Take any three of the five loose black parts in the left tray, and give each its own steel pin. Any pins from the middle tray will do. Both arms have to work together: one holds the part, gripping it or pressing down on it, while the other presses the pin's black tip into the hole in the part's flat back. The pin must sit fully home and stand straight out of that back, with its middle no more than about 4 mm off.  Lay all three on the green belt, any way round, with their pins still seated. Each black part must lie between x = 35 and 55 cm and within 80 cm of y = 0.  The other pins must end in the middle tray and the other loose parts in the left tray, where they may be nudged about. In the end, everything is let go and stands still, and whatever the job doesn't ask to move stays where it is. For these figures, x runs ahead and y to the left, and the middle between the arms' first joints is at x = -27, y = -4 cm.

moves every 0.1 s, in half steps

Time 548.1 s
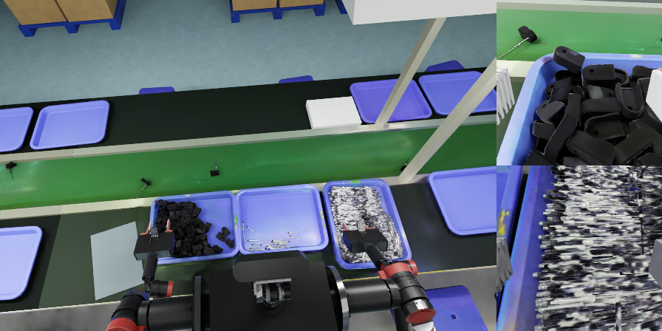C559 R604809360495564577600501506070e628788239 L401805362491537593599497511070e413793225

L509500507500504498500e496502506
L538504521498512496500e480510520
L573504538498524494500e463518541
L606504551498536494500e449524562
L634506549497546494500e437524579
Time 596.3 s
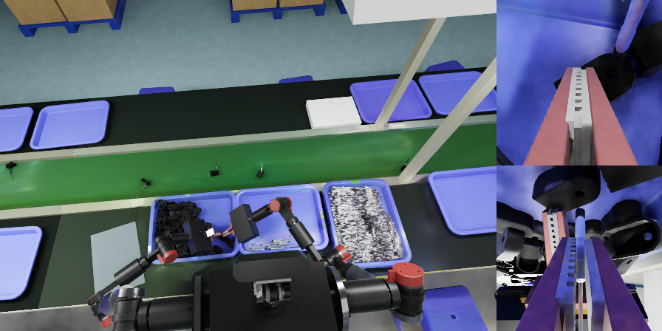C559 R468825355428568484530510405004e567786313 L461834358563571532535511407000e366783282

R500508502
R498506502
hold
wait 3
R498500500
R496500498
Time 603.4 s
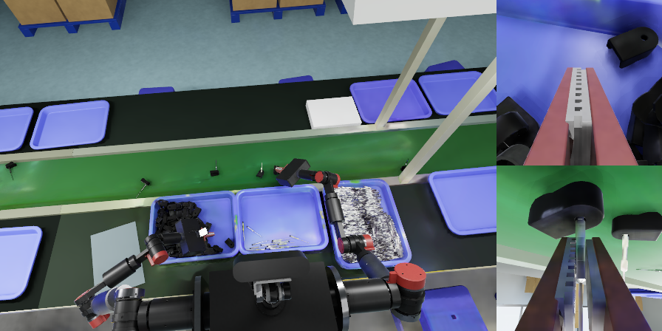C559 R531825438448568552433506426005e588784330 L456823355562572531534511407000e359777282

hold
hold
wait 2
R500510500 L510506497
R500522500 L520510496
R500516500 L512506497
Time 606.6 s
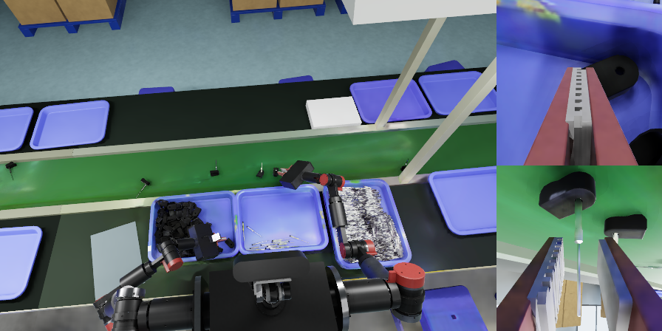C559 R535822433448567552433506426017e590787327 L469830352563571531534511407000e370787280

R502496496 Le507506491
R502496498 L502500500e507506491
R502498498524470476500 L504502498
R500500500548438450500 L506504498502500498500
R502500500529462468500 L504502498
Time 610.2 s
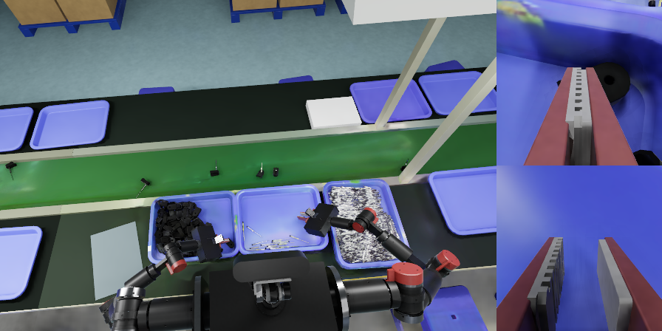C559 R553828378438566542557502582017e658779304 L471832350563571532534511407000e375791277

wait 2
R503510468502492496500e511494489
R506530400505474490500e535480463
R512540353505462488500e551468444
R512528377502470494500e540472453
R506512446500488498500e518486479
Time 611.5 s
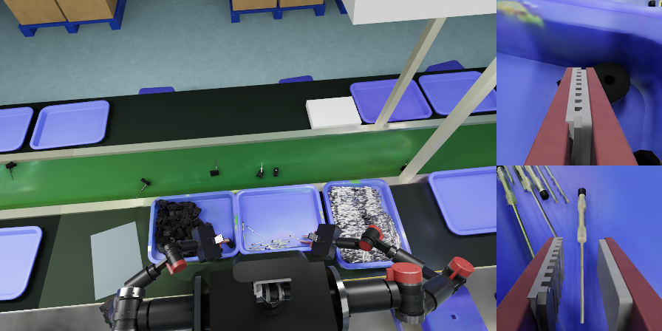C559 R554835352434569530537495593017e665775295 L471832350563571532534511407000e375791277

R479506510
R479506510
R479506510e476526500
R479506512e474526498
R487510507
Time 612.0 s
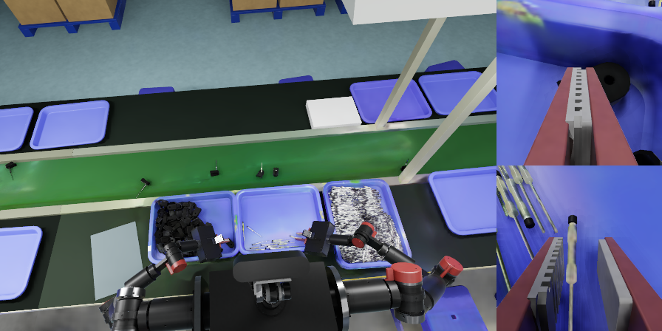C559 R548837356434569530537495593017e659780298 L471832350563571532534511407000e375791277

R494514503
R498514500
R500510500
R500506500
hold
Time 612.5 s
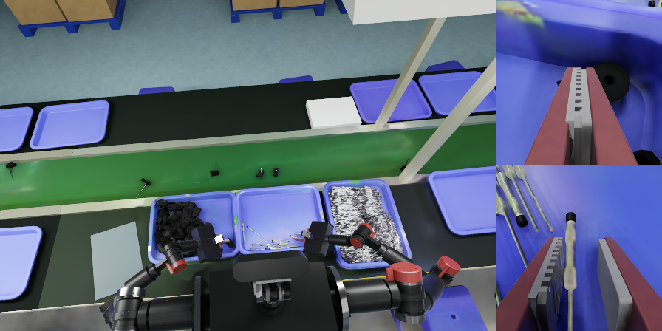C559 R548839356434568531538495593017e658781298 L471832350563571532534511407000e375791277

R502500500500502500483
R502500500500502500483
R500502498500500500493
hold
hold
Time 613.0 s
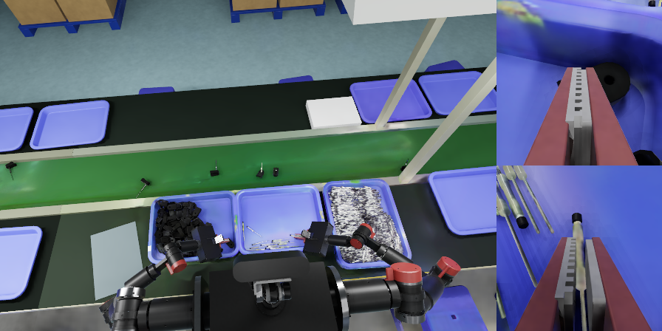C559 R547838356434568531538495592005e658781297 L471832350563571532534511407000e375791277

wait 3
R500488500
R498476500
R498472502
R498484500
R498482502
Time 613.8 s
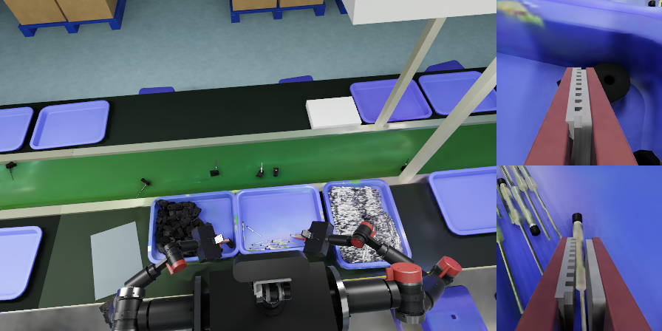C559 R547835355434569530538496592005e659781298 L471832350563571532534511407000e375791277

R500474502
R498472502
R498484500
R498484500
R498480502
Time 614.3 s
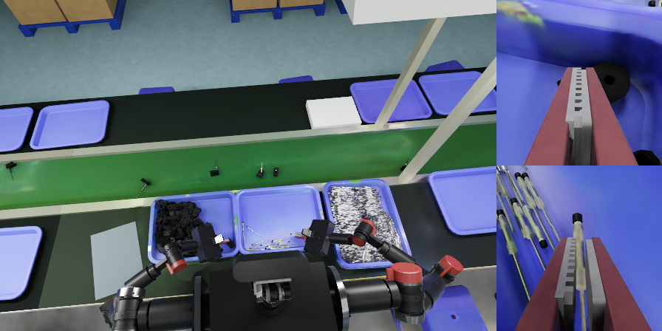C559 R547830355434569530538496592005e659780299 L471832350563571532534511407000e375791277

R498480502
R500480500
R500486500
R498494500469532515496 L502502502
R498498500437566529496 L504504502
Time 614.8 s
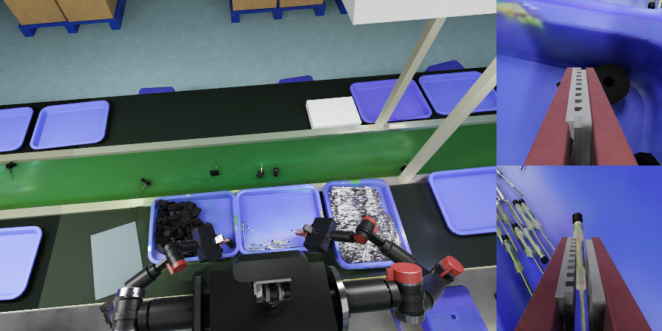C559 R547825356434569531554514583005e658781298 L472832350563571532534511407000e375791277

R500500500431572532496 L504504502
R498502498431572532496 L502504502
R498500498431572532496 L502506502
R498500498429572532496 L504504502
R498500498429572532496 L504504502
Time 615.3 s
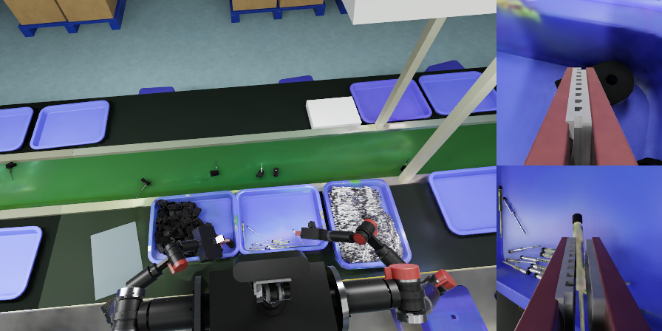C559 R547826357434569530573568502004e651789290 L472834351563571531534511407000e376792278

R498500500431574532496 L504504502
R498500498431574532496 L502504502
R498500498431572532496 L502504502
R498500500431572532496 L500506502
R498498500431572532496 L498506500
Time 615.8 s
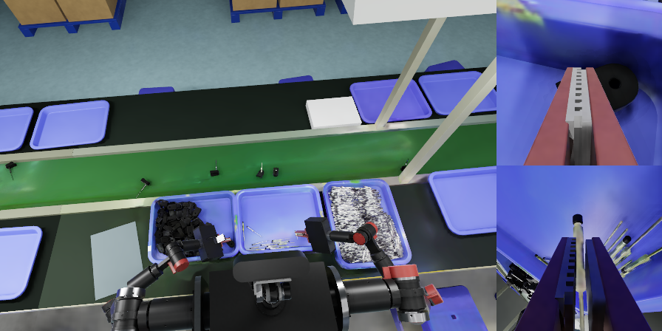C559 R548826357435569530521555419004e639796282 L473834352563570532535511407000e376792278

R498498498431572532496 L496506498
R498500500431574532496 L496506500
R498500500462540519496 L496504500
R498500498494506503496 L494500500
L494502502
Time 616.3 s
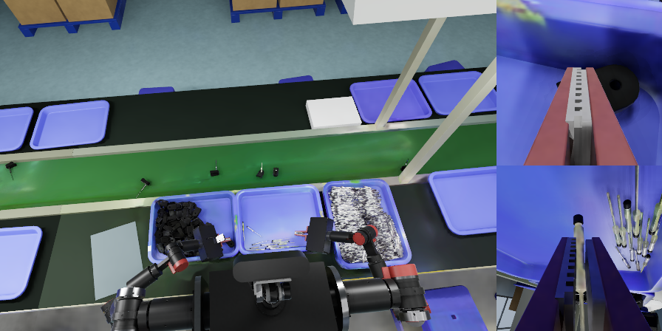C559 R548826357434569530478520405004e630799277 L473834352564570532535512407000e376791277

L492502501
L492502499
L492502499
L494502500
L494502500
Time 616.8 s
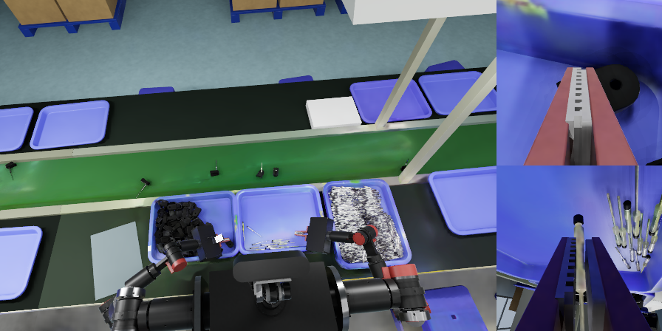C559 R548826357434569530478520405004e630799277 L471834352564570532535511407000e374791277

L492502501
L492502501
L494502500
hold
hold
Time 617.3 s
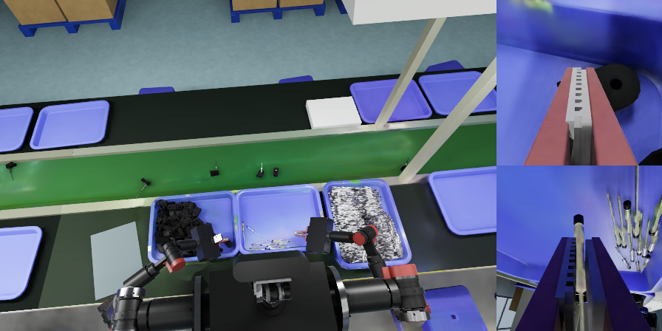C559 R548826357434569530478520405004e628800278 L470834352564570532535511407000e373790277

hold
R487500507500498502496e487504509
R450500520496496504496e451516534
R401494532493490507496e408522565
R355478532491480509496e373516586
R328462518491472507496e353500598
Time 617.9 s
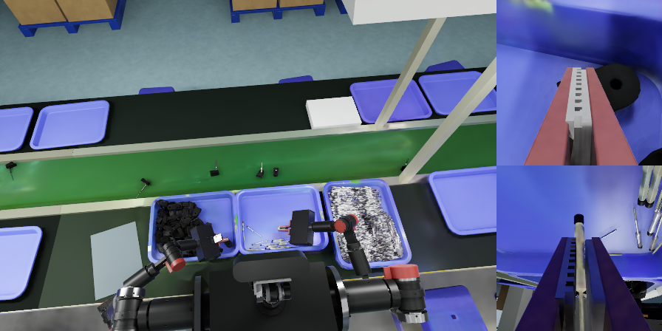C559 R524825362429568518488513402004e609802291 L470834352564570532534511407000e373790277

R314446495493464507496e348480592
R327438476496462504496e361466579
R364444467498468500496e391462559
R418462473500478500496e435472533
R469484487502492500496e475488512
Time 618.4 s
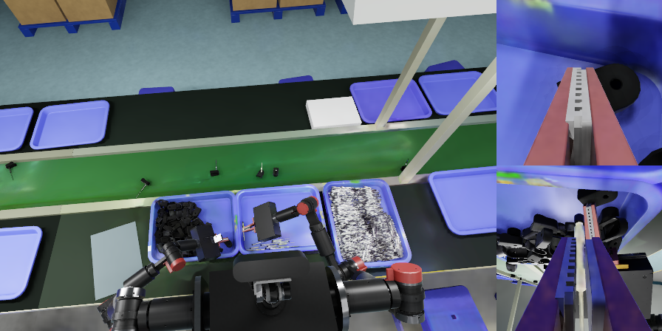C559 R490813357426567496514510402004e581796307 L470834352564570532534511407000e373790277

R494496498
hold
hold
hold
R480514494500494498496e488496503
R440546475500482498497e464488501
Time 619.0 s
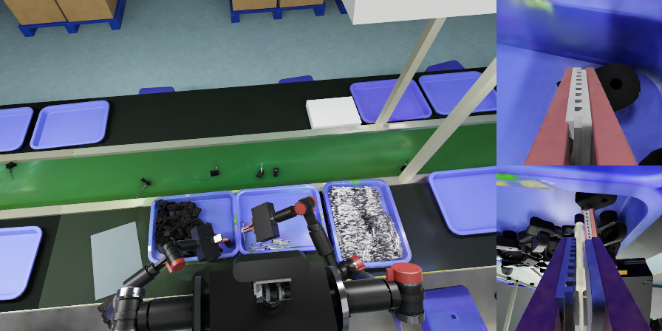C559 R487816355427568494518511402004e579795307 L470834352564570532534511407000e373790277

R415570455500474496497e448482496
R431554458502478496497e458484497
R470520479500490500497e482492499
R494502496
hold
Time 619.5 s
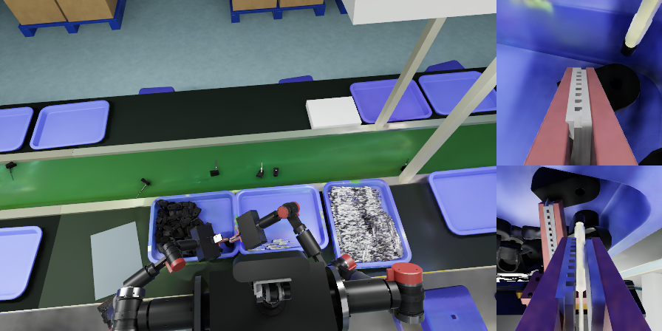C559 R476824348429569485531511405004e572792307 L470834352564570532534511407000e373790277

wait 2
R498502500
R496504500
R496506498
R496506498
R496506498
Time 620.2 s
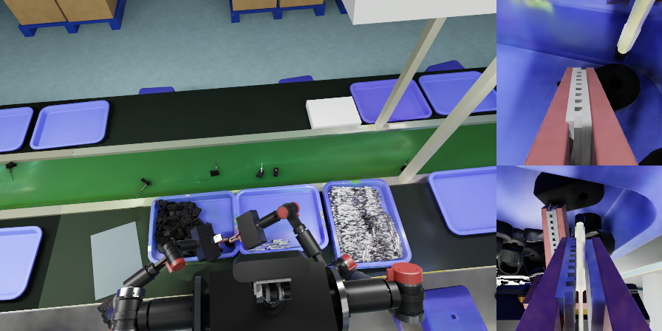C559 R475825349429569485530511405004e572792307 L470834352564570532534511407000e373790277

R496506498
R496506500
R498506500
R500508500
R500506502
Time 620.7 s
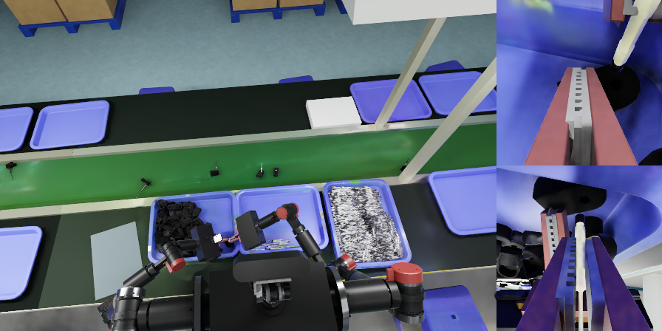C559 R475827349429569485530511405004e572792306 L470834352564570532534511407000e373790277

hold
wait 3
R498502498
R498504494
R498504494
R500502498
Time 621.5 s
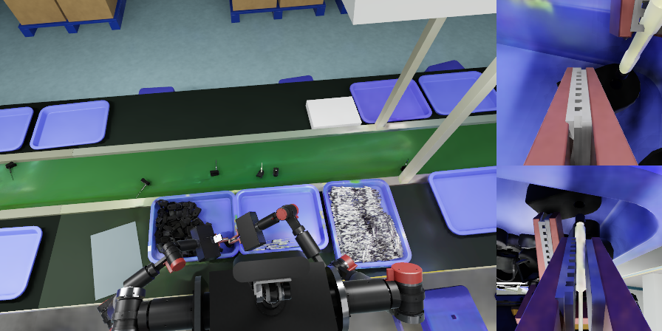C559 R474828348429569485530511405004e572793306 L470834352564570532534511407000e373790277

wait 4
R498500500
R498504500
R500506500
R500506500
R500506500
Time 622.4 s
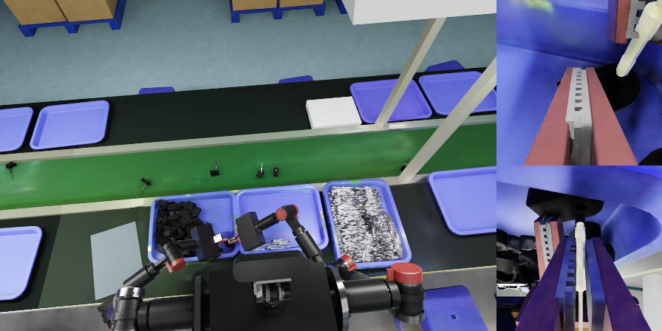C559 R474828349429569485530511405004e572793306 L470834352564570532534511407000e373790277

R500506502
R500506500
R500506500
R500508500
R498506500
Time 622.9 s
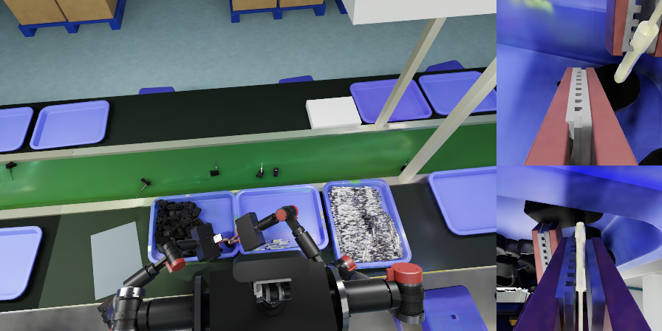C559 R474830349429568485530511405004e572793306 L470834352564570532534511407000e373790277

R500506500
R500506500
R500506500
R500504500
hold
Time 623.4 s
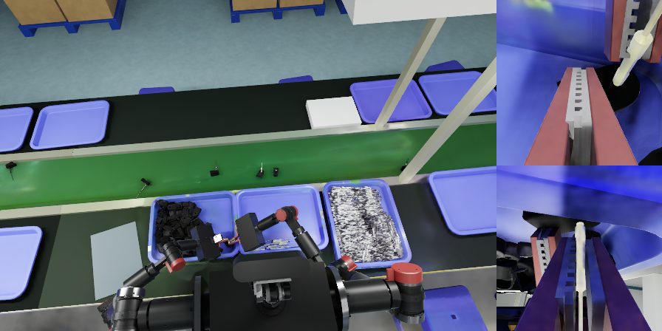C559 R474831349428568485530511405004e572793305 L470834352564570532534511407000e373790277

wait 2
R500504500
R500508500
R498508502
R498508502
hold
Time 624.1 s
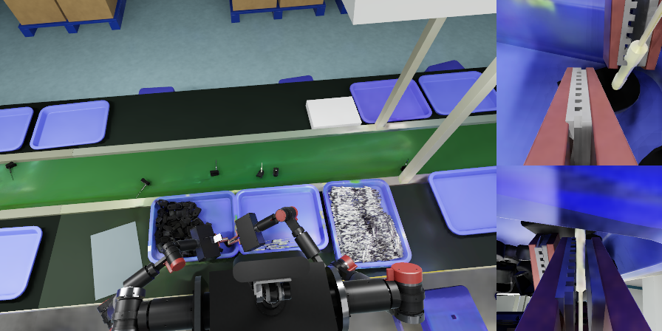C559 R473832349428568485530511405004e572793305 L470834352564570532534511407000e373790277

hold
R502498498 L502488500
R502494498 L502478498
R502494500 L496476498
R500492500 L492478497
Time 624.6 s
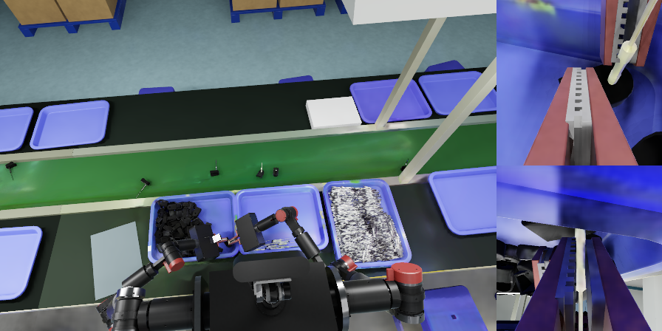C559 R474832349428568485530512405004e572793305 L469832351563571532534511407000e372789278

R500484500 L490480495
R500476500 L490480495
R500474500 L490480495
R498474500 L490480495
R498474500 L490480495
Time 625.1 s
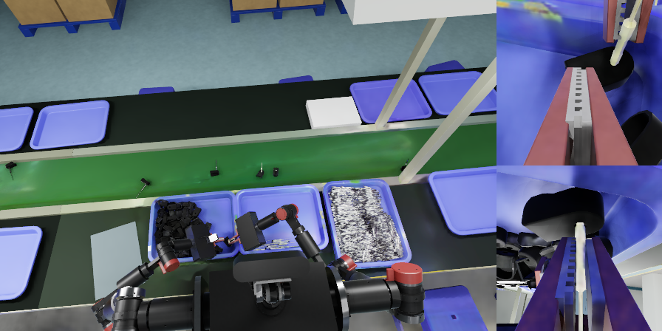C559 R474827348429569485530511405004e572792306 L466826350563571532534512407000e369787277

R500474500 L490480495
R500476500 L490480497
R500476500 L490480495
R500474502 L490478495
R500472502 L490480495
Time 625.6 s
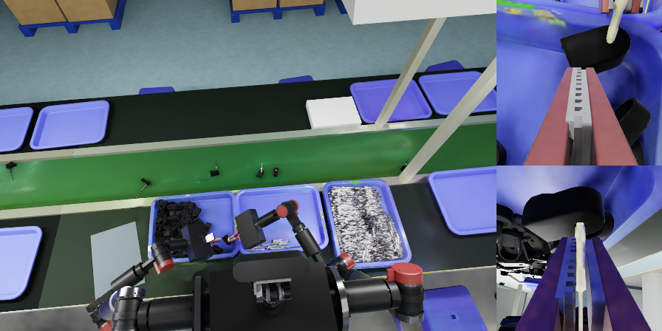C559 R474820348429569485530511405004e571791308 L463821349563571532534512407000e366784277

R498474500 L490480495
R498474500 L490480495e481482508
R500484500 L496488498e487486509
hold
hold
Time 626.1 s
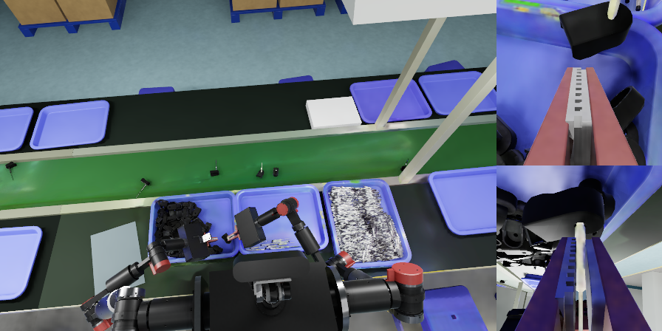C559 R474816348429569485531511405004e571790310 L460819348562572532534512407000e362781278

hold
R517504536498512498496e509500509
R570510628497540494496e534500531
R642508724495572492496e562498555
R704492778496592496496e583494567
R633492663500554498496e553494540
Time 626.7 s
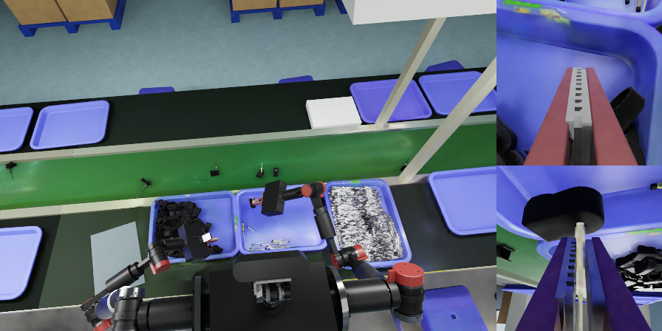C559 R504816393433572519480507402004e582790320 L460819348562572532534512407000e362781278

R642476646500554500496e551490538
R686456678500570504497e562484547
R655462635504552502497e549486536
R560482549502518502497e519494514
R509496507
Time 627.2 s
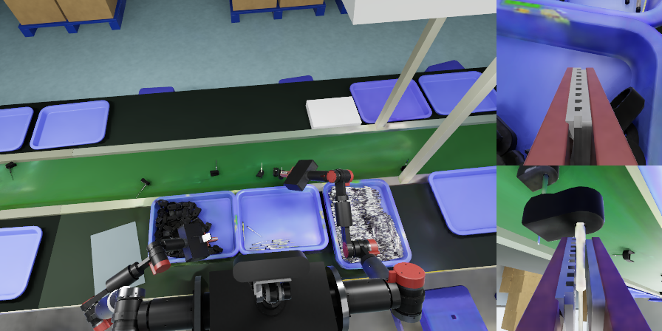C559 R535808422444570544444507417004e593787327 L460819348562572532534512407000e362781278

hold
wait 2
R507510513500504500497e502500502
R526534544500514502497e506498502
R550562572502522504497e512498505
R566578578502526502496e516498505
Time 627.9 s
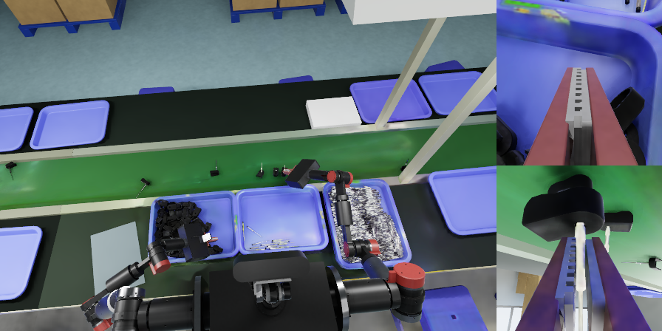C559 R541818432447569550435506424004e594787327 L460819348562572532534512407000e362781278

R565574566502524500496e514498505
R545548540502516500496e508498503
R517520513500506500496e504500500
R502504502
hold
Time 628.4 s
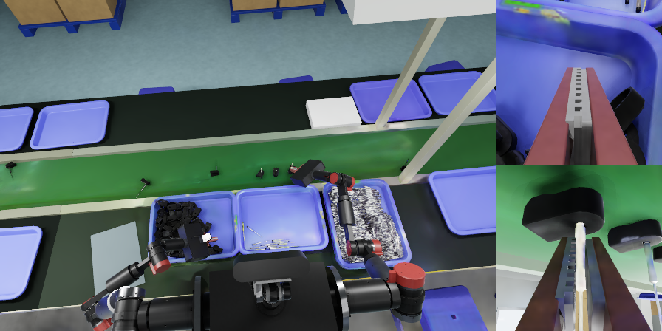C559 R550827439453569555428506431004e596787328 L460819348562572532534512407000e362781278

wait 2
R500512500 L498496500500500500540
R500522500 L498490500500500500540
R500518500 L498488500500500500540
R500510500 L498488498500500500540
R500508500 L496490498500500502538
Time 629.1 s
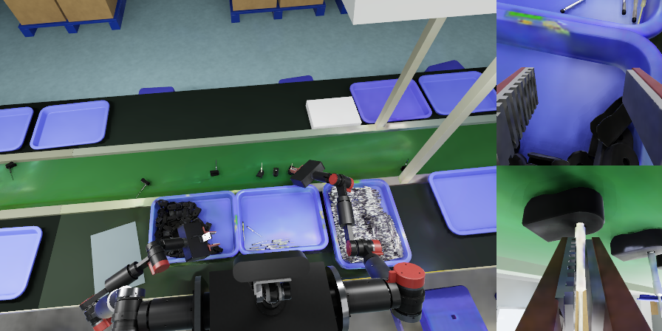C559 R550830440453568556428507431004e596787328 L461816348563571532534511407051e362781279

R500508500 L496490500500500502526
R500504500 L498488500500500500513e487486509
L498488500e487484509
R500502498500500500514 L496490500
R500502498500500500514 L496490498
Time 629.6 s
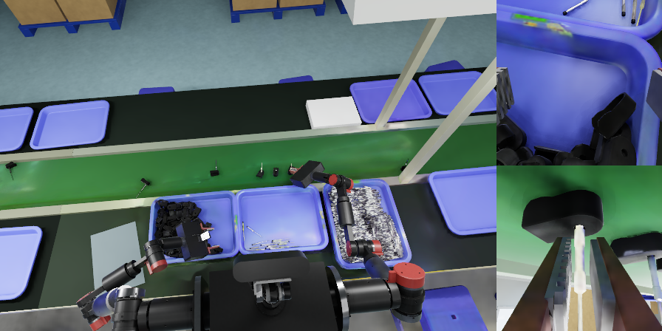C559 R550831440453568556428506431013e596787328 L460813347563571532534512407070e360778281

R500500500500500500508 L496488498
L498488500
R504490494500500500540 L498490500
R509482489500500500540 L496488500
R513480487500500500540 L496488498e487484509
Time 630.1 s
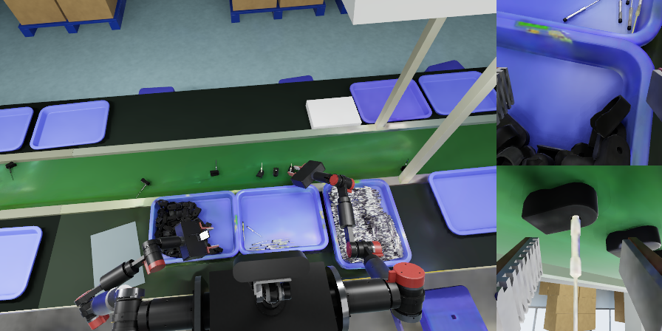C559 R550828438452568556428507431046e596788327 L459809347563571532534511407070e359777282

R511480487500500500530 L498490498e487482509
R507488493500500500518 L498494500
R506490495500500500506 L498494502
R507486493 L498492500
R507488493 L498492500
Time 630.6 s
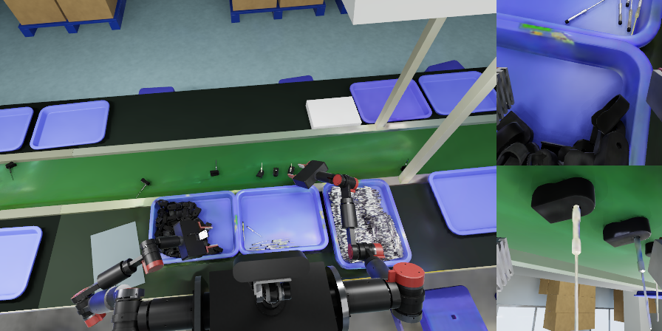C559 R552824436452568556428507430070e598789325 L459807347563571532534512407070e357774283

R507490493 L498494500
R507488493 L498494500
R507488493 L498494498e490484505
R506492495 L498496500e489484507
R504492494 L498496502
